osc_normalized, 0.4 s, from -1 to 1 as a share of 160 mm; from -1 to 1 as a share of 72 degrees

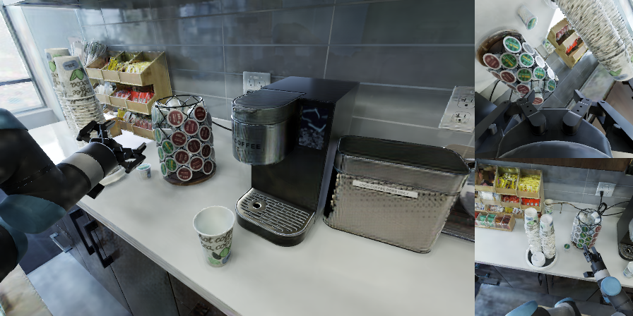R 455 24 228, 89 45 5, -37 65 67, 85. Camera 169 -544 457, 71 52 -48, 58 -81 -3

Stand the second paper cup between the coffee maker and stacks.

[-0.076, 0.542, 0.364, -0.173, -0.203, 0.079, -1.00]
